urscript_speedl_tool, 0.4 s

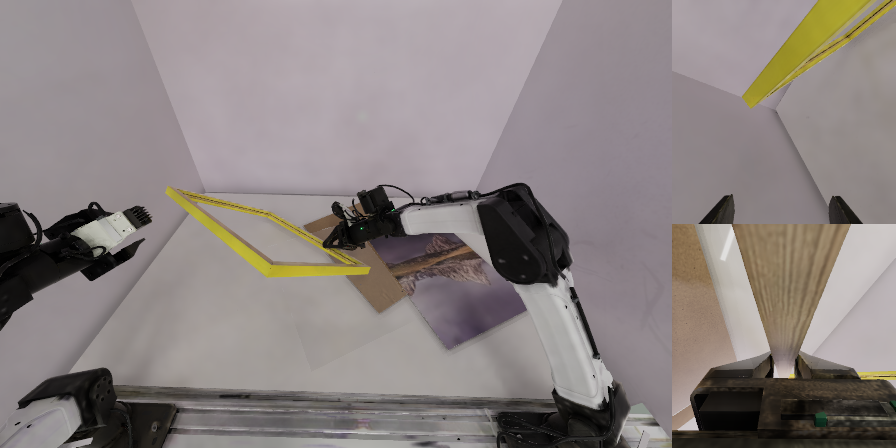R -13 513 502, -81 57 13, -55 -66 -51, 15. L -403 332 358, 6 36 93, 50 80 -34, 55. Camera 590, 1 66 76, 100 -1 0

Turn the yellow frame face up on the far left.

speedl(in_tool([-0.017, 0.015, -0.010, -0.38, -0.02, 0.44]), a=5) # right
rq_move(255) # right
speedl(in_tool([0.089, 0.069, 0.081, 0.07, 0.29, 0.32]), a=5) # left
rq_move(103) # left
